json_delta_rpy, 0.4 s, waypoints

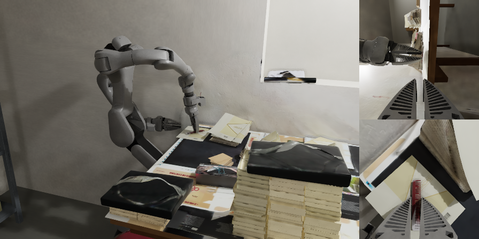R 391 200 26, 15 14 -98, 68 -73 0, 21. L 261 240 24, 98 19 -1, -1 0 -100, 16. Camera 958 -1667 806, -32 88 -34, 94 34 0

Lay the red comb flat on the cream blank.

{"right": {"position": {"x": -2.4, "y": 1.0, "z": -2.6}, "rotation": {"roll": -0.2, "pitch": 0.0, "yaw": 0.3}, "grip": 0.13}, "left": {"position": {"x": 0.0, "y": 0.2, "z": 0.0}, "grip": 0.15}}
